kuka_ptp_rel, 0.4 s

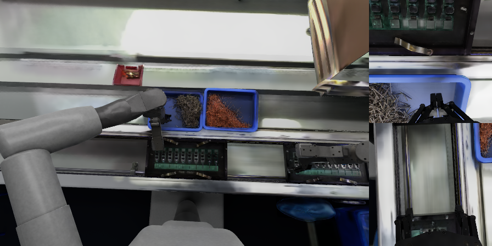R joints 9 89 -35 -92 25 -10 65, 298 -381 110, 0 48 -88, 100 1 0, 71. L joints -94 27 124 -86 9 -23 -56, 427 125 55, 0 0 -100, -10 99 0, 2. Camera 217 8 917, 24 2 -97, 5 -100 -1

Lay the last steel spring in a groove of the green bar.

R: GRIP(72.4)
L: PTP_REL {A1 -1.01, A2 -0.42, A3 -0.50, A4 -11.03, A5 -0.93, A6 9.11, A7 -2.63}
L: GRIP(0.0)
